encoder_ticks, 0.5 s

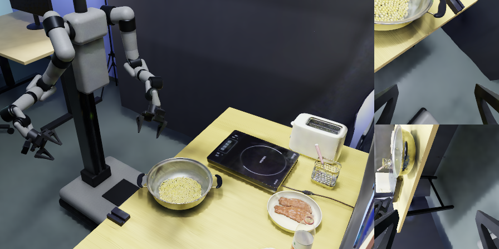R joints 42 13 71 -114 71 82 -30, 252 -429 137, 84 26 -48, -37 -39 -85, 89. L joints 0 4 -25 -103 14 60 -22, 508 -100 152, 29 -73 -62, -62 -64 46, 89. Torso joints 720. Base. Camera 1438 -1060 1107, -49 66 -56, 81 59 0
2521,2198,2861,747,2853,2977,1708,89,2051,2094,1759,871,2213,2733,1798,89,720,0,0,2048

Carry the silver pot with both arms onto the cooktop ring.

2521,2198,2861,747,2853,2977,1708,89,2051,2094,1759,871,2213,2733,1798,89,720,23,11,2041
